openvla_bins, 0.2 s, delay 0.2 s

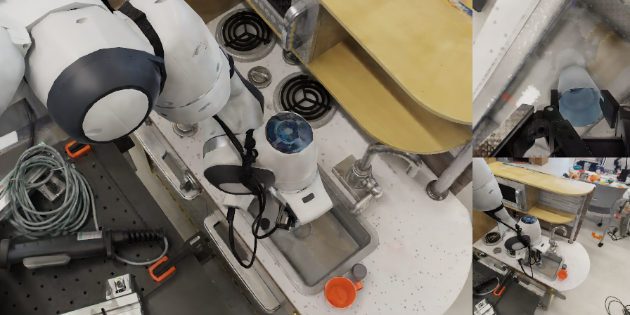R 107 104 1204, 8 41 91, 27 -89 38, 47. Camera 1144, 0 -39 -92

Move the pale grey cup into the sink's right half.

136 136 111 128 128 128 21
